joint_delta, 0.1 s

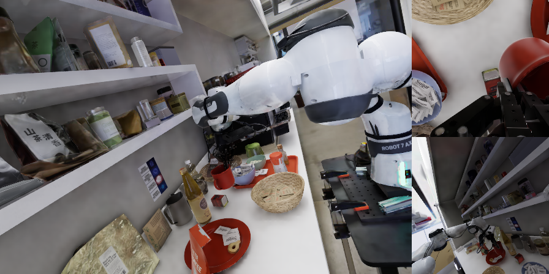R joints 75 74 -92 -129 88 106 -25, 561 -56 212, 23 2 -97, 49 86 13, 6. Camera 236 756 552, 40 -89 -20, -88 -31 -37

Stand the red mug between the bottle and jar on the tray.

R500500477453488502534494
